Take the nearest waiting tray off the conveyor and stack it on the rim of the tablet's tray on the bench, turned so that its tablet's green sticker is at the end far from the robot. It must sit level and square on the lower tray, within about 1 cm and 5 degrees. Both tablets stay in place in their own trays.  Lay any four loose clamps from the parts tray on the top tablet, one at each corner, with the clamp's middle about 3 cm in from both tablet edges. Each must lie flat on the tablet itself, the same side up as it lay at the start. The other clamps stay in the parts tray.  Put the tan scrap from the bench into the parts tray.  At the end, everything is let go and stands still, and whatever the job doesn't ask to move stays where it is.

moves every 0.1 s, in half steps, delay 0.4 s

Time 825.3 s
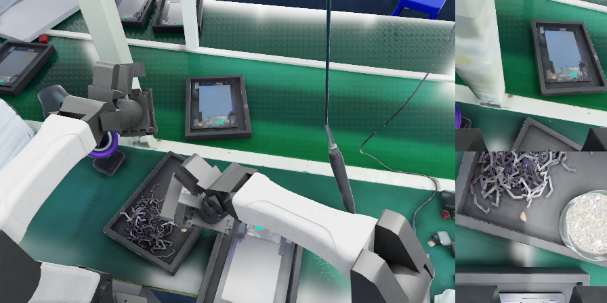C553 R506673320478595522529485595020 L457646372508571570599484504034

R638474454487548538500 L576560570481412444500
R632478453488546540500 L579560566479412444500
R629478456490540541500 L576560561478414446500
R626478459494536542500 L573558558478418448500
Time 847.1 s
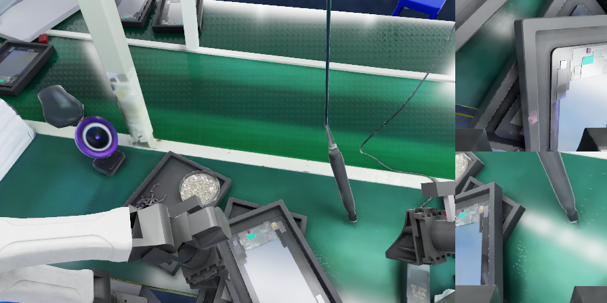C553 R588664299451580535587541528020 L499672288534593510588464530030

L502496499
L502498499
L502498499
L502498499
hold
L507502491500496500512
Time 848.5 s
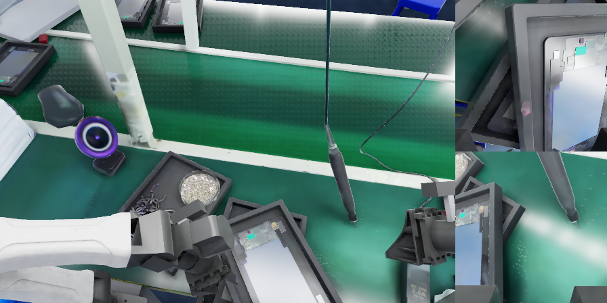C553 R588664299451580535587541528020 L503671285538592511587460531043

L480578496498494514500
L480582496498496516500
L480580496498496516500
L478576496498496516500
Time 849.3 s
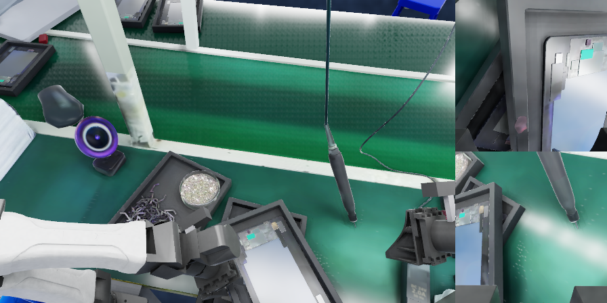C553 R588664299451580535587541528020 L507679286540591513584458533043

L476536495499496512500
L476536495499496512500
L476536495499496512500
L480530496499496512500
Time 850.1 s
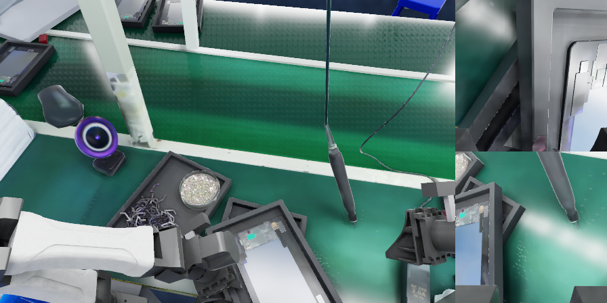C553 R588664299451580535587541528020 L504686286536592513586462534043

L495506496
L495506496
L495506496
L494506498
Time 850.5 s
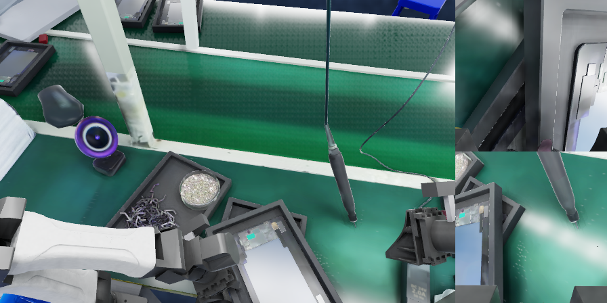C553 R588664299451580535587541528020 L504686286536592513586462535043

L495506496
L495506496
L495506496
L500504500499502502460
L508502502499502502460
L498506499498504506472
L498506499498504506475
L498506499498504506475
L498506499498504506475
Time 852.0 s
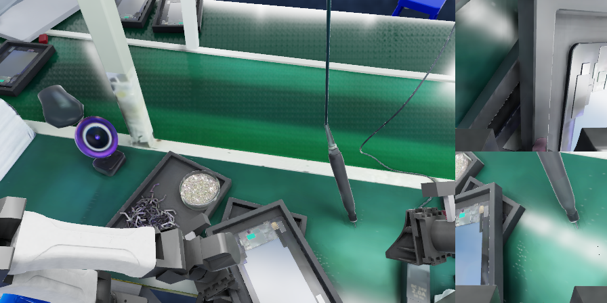C553 R588664299451580535587541528020 L504685286535593514586463535021

L527456506502502486481
L529456506502504486481
L529456506502504486490
L530456504502504486490
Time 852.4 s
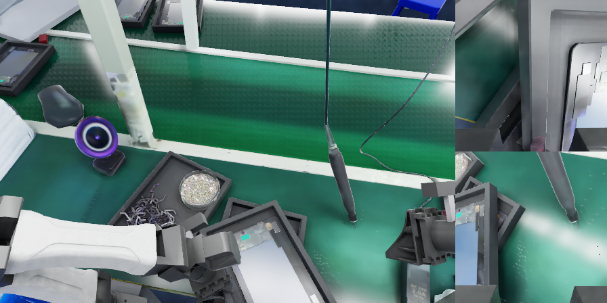C553 R588664299451580535587541528020 L501685286529595513588469536019

L530458504502504486490
L530462504502502484490
L526466503502502486490
L518476501501500490490
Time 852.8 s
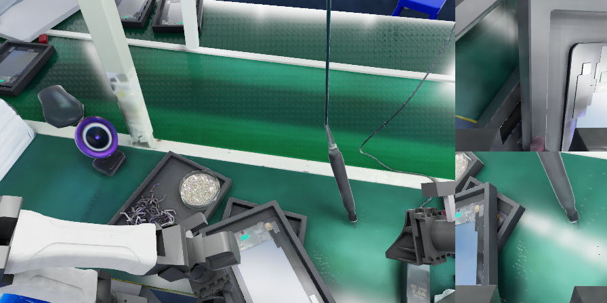C553 R588664299451580535587541528020 L501685286528595512588470536019

L512486501500500492490
L506494500
hold
hold
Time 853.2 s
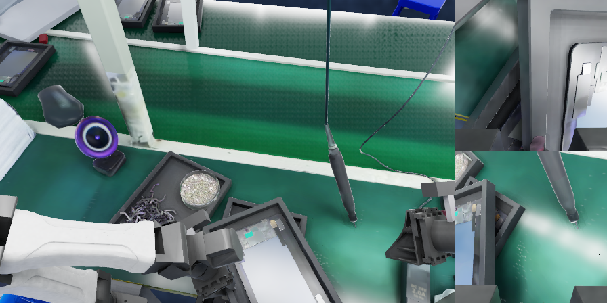C553 R588664299451580535587541528020 L504681286532594513588466534019

L498504499
L498504499
L499504498
L496504499
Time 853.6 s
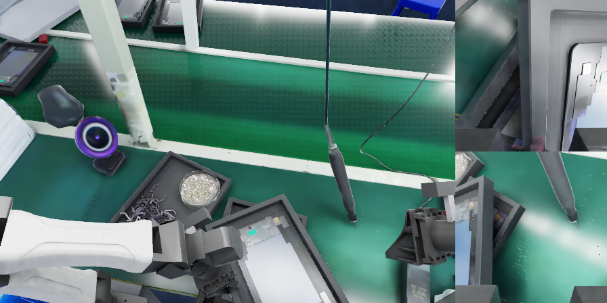C553 R588664299451580535587541528020 L505680286534593513587463534019

L496504499
L496504499
L496504499
L496504499
L478504512499502502490
L460504524499506502490
L454506537501518504490
L455512541502532509490
L460516538501548513490
L465514536500558515490
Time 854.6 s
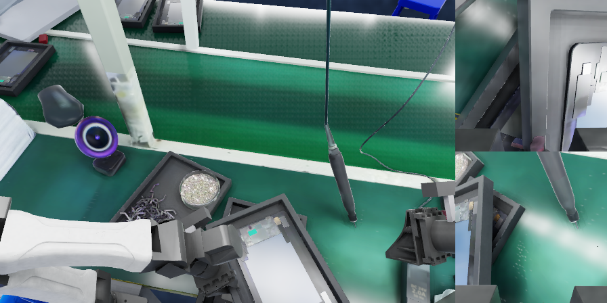C553 R588664299451580535587541528020 L504678288536592513586461534019

L477510535499564512490
L491500537498566508490
L502492521498552501490
L501492517496548499490
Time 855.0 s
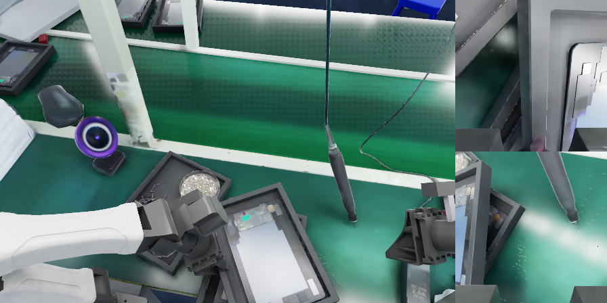C553 R588664299451580535587541528020 L497679298534594510591465522019

L499498512494544500490
L499502512491538502490
L499504510491534504490
L500502506491532502490
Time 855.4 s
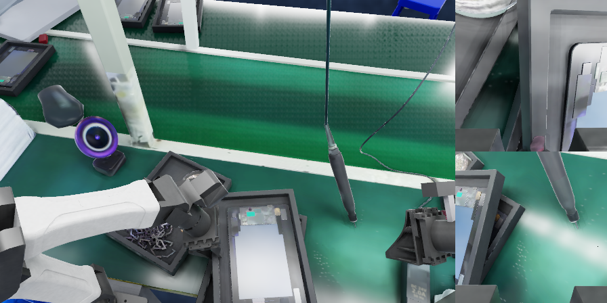C553 R588664299451580535587541528020 L495679305532595504595468496019

L503502505489528501490
L504502499490522499490
L504508495487518501490
L504512493487516501490
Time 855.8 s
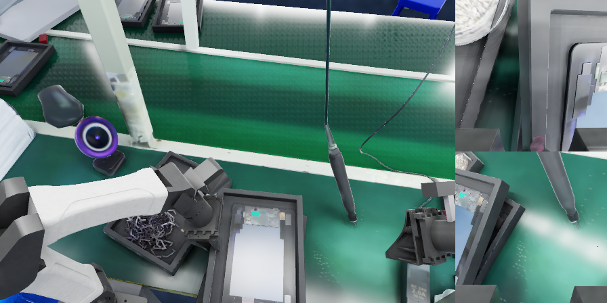C553 R588664299451580535587541528020 L494680309530596501594471481019

L505516495485514500490
L505514495485512500490
L509508492486508498490
L507504491488506499490
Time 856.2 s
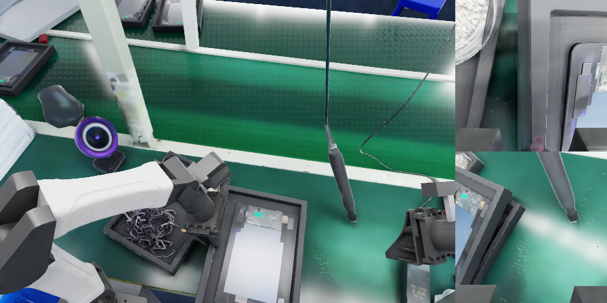C553 R588664299451580535587541528020 L494680311529596500593472474019

L505504489488506499490
L505504489488504499490
L505504489488504499490
L505504489488502499490
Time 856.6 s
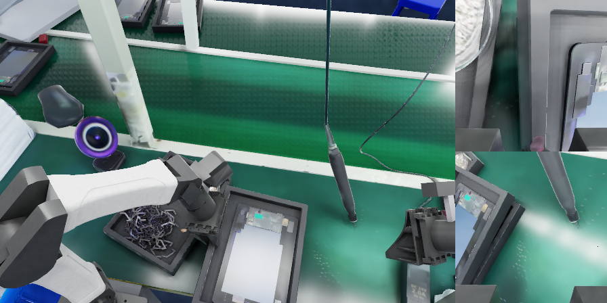C553 R588664299451580535587541528020 L493681311528596498592472472019

L505500489492502500490
L504498493
L502498494
hold
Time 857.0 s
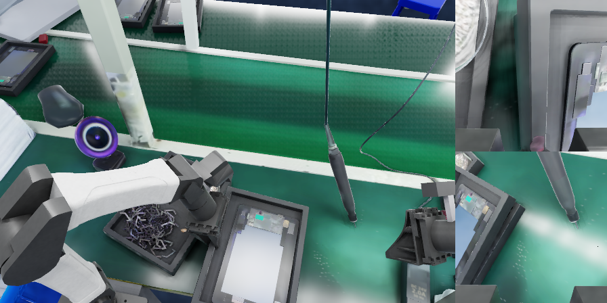C553 R588664299451580535587541528020 L494682311528596495591471471019

hold
hold
hold
L500504500
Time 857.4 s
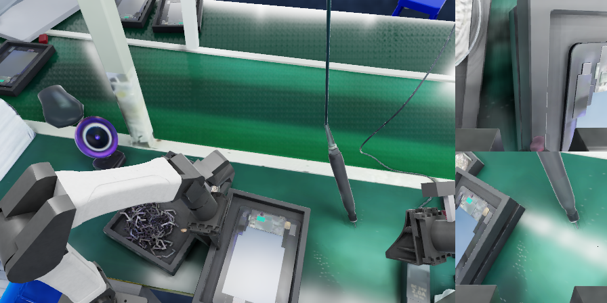C553 R588664299451580535587541528020 L494682311529595493591470471019

L501506498498498501490
L498512499
L498516499
L499518498
L497522495
L492524491
L489524488
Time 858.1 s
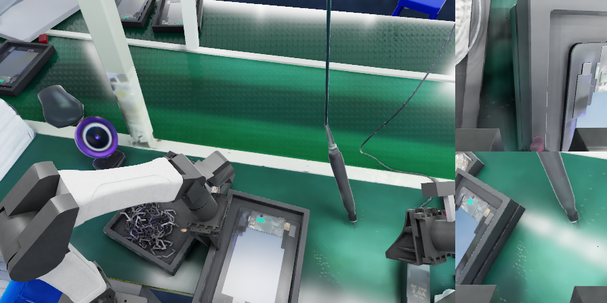C553 R588664299451580535587541528020 L494683310528596492591471471019

L485522485495500505490
L484522485495500505490
L485520485
L485520487
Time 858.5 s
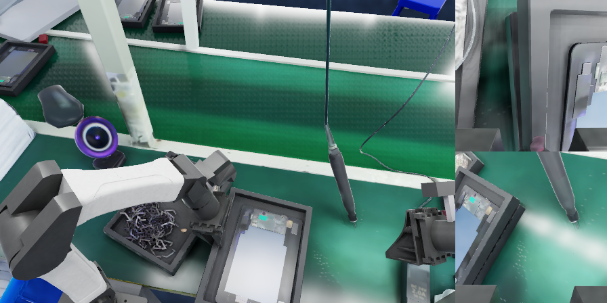C553 R588664299451580535587541528020 L496683312530595494591469471019

L486514490
L491510495
L494506498
L494506498
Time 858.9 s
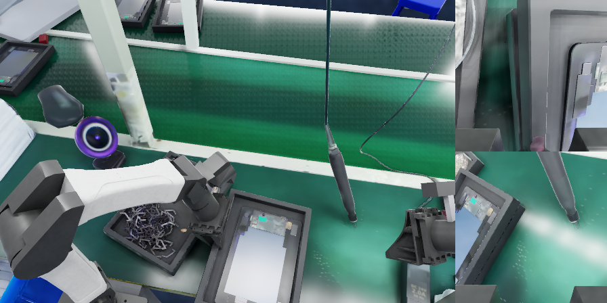C553 R588664299451580535587541528020 L495685311530595492591470471019

L494506498
L494506498
L494506498
L494506498
L494506498
L494506498
L494506498
L494506498
L494502498499500502516
L494498498499500502516
L496498499499500502515
L498498506
L495492511507498506500
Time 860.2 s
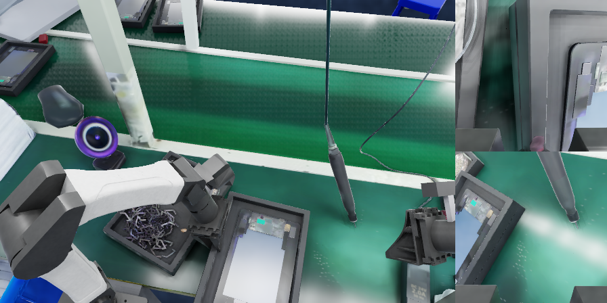C553 R588664299451580535587541528020 L495685310530595491591468472027

L492484512509498507500
L490454514509498507500
L493422519509498505500
L478408556522512502500
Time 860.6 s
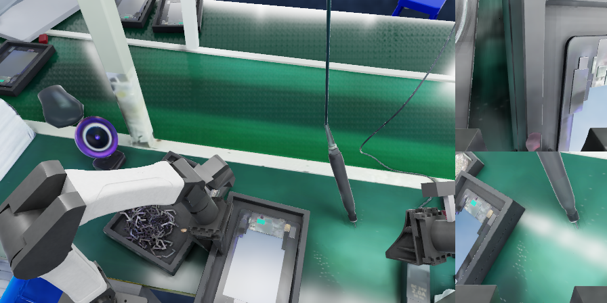C553 R588664299451580535587541528020 L495685308532594488590466472034

L459410592533528501500
L424448620539550509500
L399484633543566518500
L386508638540576526500
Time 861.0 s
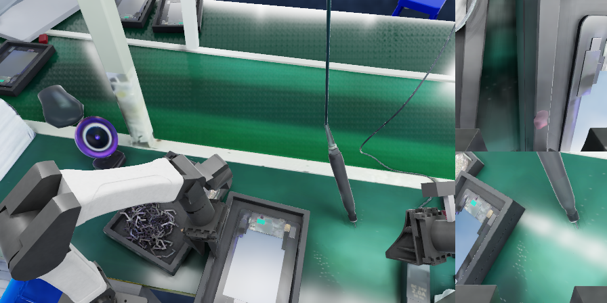C553 R588664299451580535587541528020 L492678307526595483592470473034

L378520636536580533500
L385516627534578533500
L393510619530574532500
L405510606527564531500
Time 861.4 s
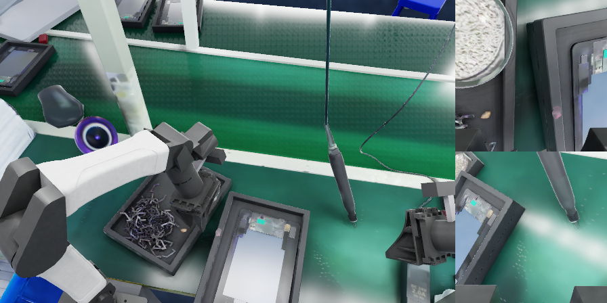C553 R588664299451580535587541528020 L478674324520597490581477447034

L414514596523556529500
L432520576518542526500
L451524563516532523500
L465514544513520520500
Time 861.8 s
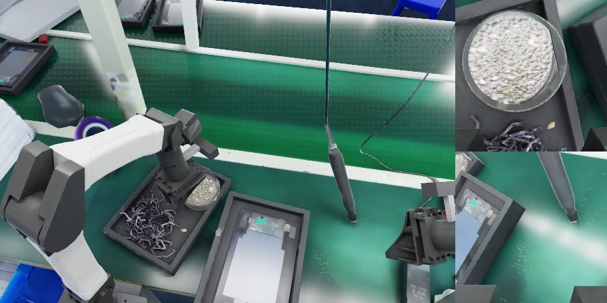C553 R588664299451580535587541528020 L466678337511599494564488424034

L469504529509512519500
L470498518506506516500
L472498517506504516500
L474498518506502516500
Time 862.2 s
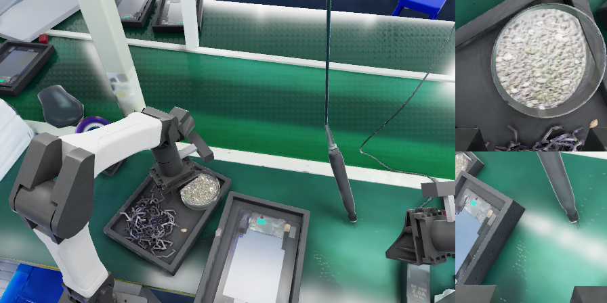C553 R588664299451580535587541528020 L460682345506600498551495414034

L475498516506502516500
L479498515504502514500
L484494514505500510500
L491494510505500505500
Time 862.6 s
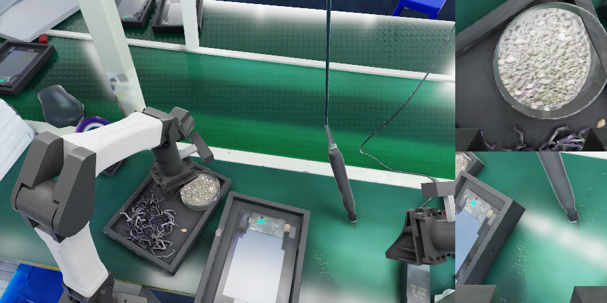C553 R588664299451580535587541528020 L459683345505600499549496413034

L498492508
L500494506
L503494505
L503496503
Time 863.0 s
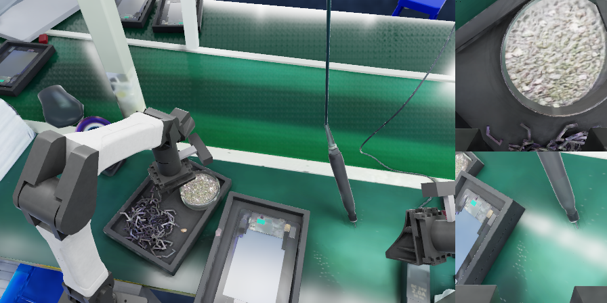C553 R588664299451580535587541528020 L456683346499600500548501412034

L504496501
L502498501
hold
hold
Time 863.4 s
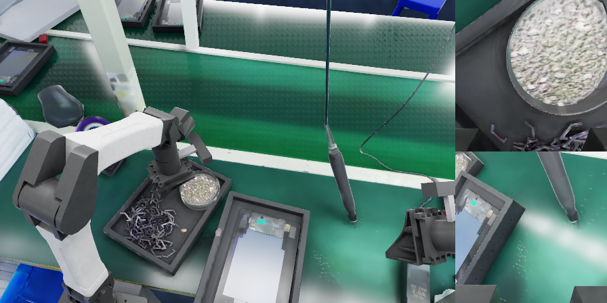C553 R588664299451580535587541528020 L456683347498600501548502412034

hold
L491510495500496500479
L478520490500492500479
L481534488498492499491
L485544481496496501508
L493544481
L495544482
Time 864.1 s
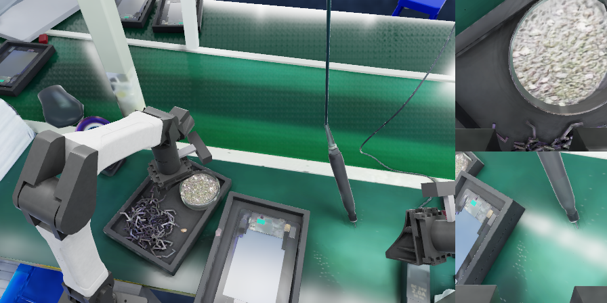C553 R588664299451580535587541528020 L455684348499600502550503413009

L493542479493500502500
L493542479493500502500
L493542473491500504500
L492540471491500504500
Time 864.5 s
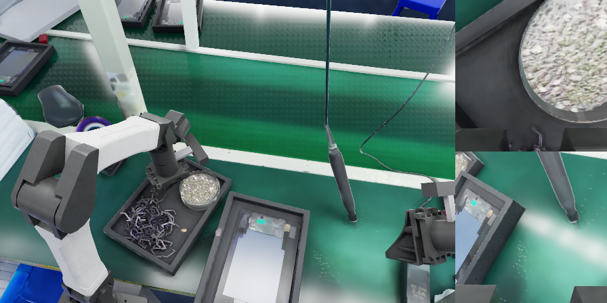C553 R588664299451580535587541528020 L455688349500600504551504414014

L491534473491500504500
L493528475493500502500
L494524477493500502500
L494524477493500502500
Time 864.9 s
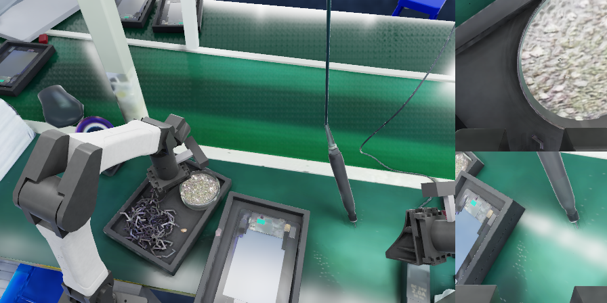C553 R588664299451580535587541528020 L454691348500600504551504414014

L494524477493500502500
L494524477493500502500
L494522477493500502500
L494522477493500504500
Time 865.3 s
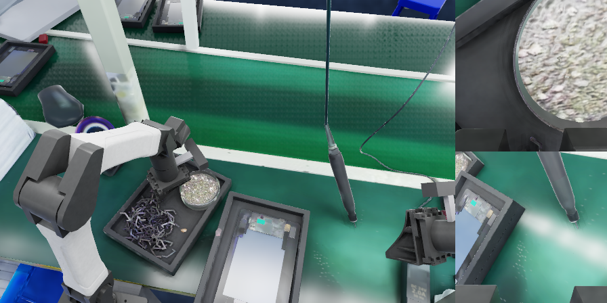C553 R588664299451580535587541528020 L454691348500600504551504414014

L494522477493500502500
L494522477493500502500
L494522477491500502500
L494522477491500504500
L494522477493500504500
L494522477493500504500
L497514489491500502500
L498506499491498502500
L498502491493500502500
L498498485
L498504485
L500510485
L497506480
L496502476
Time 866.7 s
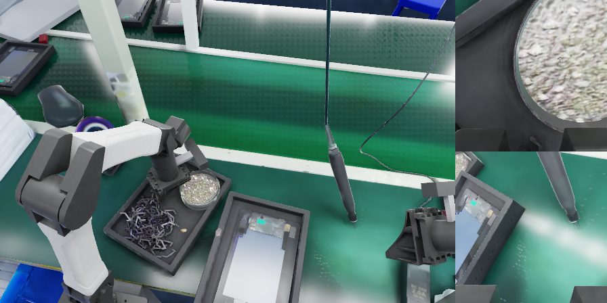C553 R588664299451580535587541528020 L454691348499600503551503414014

L496504476
L496504478
L496504478
L496504478
L496504478
L497504482
L497504489
L498504491
L498502493
L499502496
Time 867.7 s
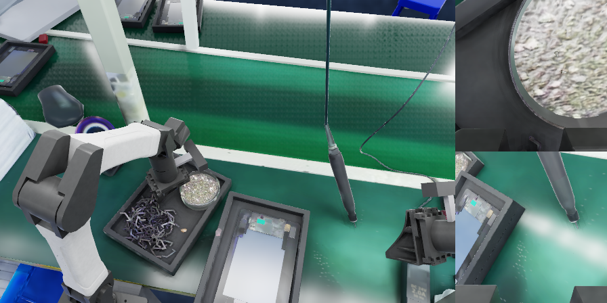C553 R588664299451580535587541528020 L453691346499600503551503414014

hold
hold
hold
hold
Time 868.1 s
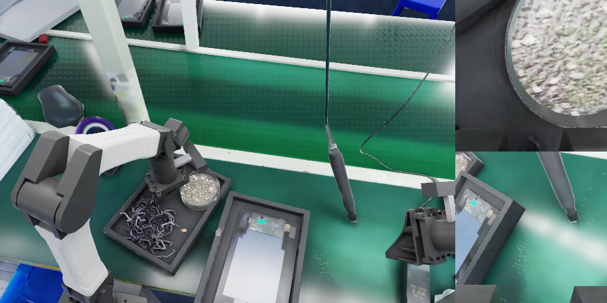C553 R588664299451580535587541528020 L453691346499600502551503414014

L501496502
L505490505
L504480507
L504470507
L512450518504504499500
L515428519505506497500
L519424520505508495500
L521424523508510494500
L519448526512510495500
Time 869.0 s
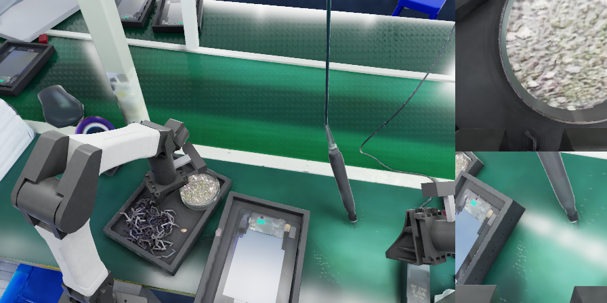C553 R588664299451580535587541528020 L453689344497600498551500414014

L518468530514508494500
L518482532515508492500
L516488530512506493500
L515486527512506493500
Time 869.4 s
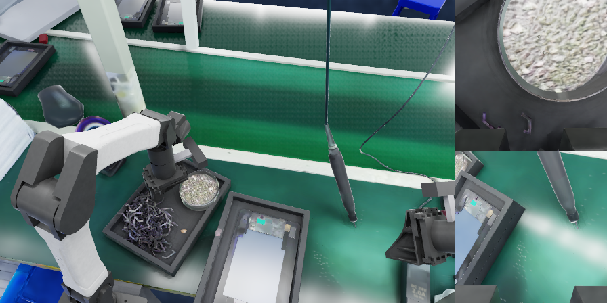C553 R588664299451580535587541528020 L453682343495600494550497413014

L513486527512506493500
L512486524510506495500
L510484522510506495500
L510484522510506495500
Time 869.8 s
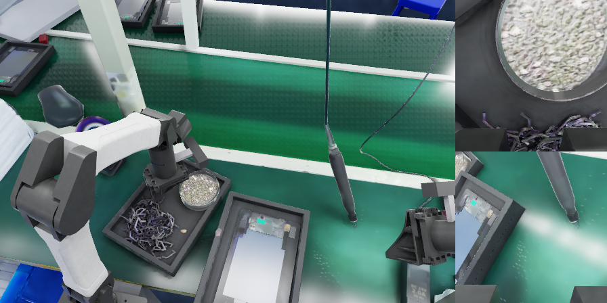C553 R588664299451580535587541528020 L453683343496600495550498413014

L510484522510506495500
L510486522510506495500
L510484517507504496500
L508484515507504496500
L509486513507502496500
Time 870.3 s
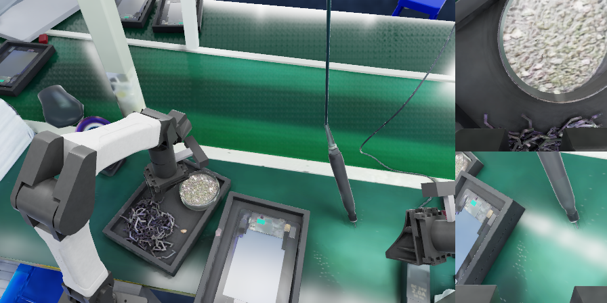C553 R588664299451580535587541528020 L454683344496600496549499413014

L506490508
L505496505
hold
hold
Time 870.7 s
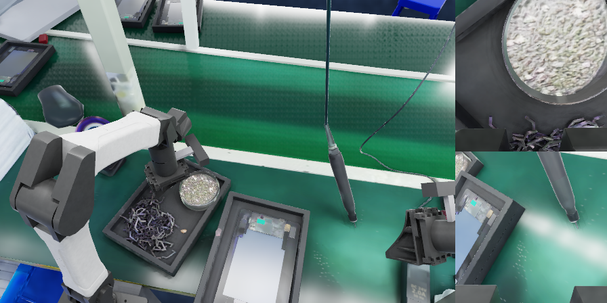C553 R588664299451580535587541528020 L454681345497600499547500412014

hold
hold
L499490502498484499500
L499476502498470499500
